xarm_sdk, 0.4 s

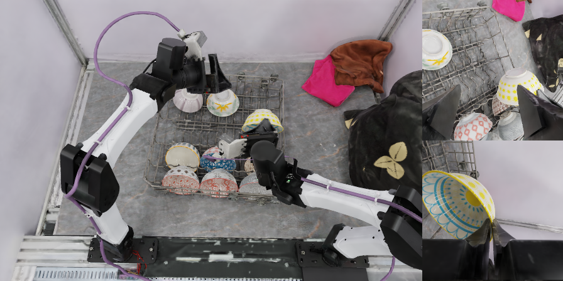R 323 -102 225, 96 17 -22, 23 -4 97, 4. L 422 32 276, 57 -68 -47, -43 -73 53, 73. Camera -143 26 978, 48 2 -88, 2 -100 -2
right.set_servo_cartesian([323.1, -102.1, 224.7, 102.7, -4.1, 98.9])
right.set_gripper_position(44)
left.set_servo_cartesian([421.8, 31.8, 276.1, 131.1, -45.0, 8.6])
left.set_gripper_position(727)

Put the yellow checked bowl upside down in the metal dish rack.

right.set_servo_cartesian([302.7, -92.4, 259.6, 96.0, -0.2, 110.3])
right.set_gripper_position(0)
left.set_servo_cartesian([346.4, 20.4, 306.0, 117.6, -30.9, 14.3])
left.set_gripper_position(741)
